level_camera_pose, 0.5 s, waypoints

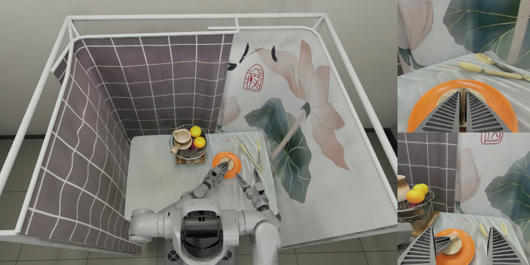R 277 1270 456, -21 35 91, 98 0 22, 98. L 192 1460 583, 58 37 73, 78 0 -62, 9. Camera 1517, 0 87 49, 100 0 0
R569818364479535591598500522098 L548865396558537573578500438009

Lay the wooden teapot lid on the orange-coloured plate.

R572817362481534592598499521099 L547864394559537572577500437034
